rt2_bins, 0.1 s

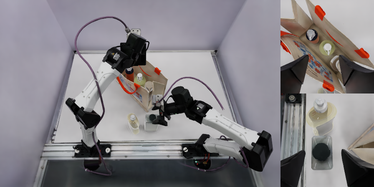R 141 -34 191, 2 87 -50, 100 -1 1, 73. L 383 61 351, 80 -9 -59, -7 -100 6, 62. Camera -168 39 961, 50 0 -87, -1 -100 0

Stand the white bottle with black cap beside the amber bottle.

0 127 126 142 135 120 128 37 128 128 128 128 128 128 72
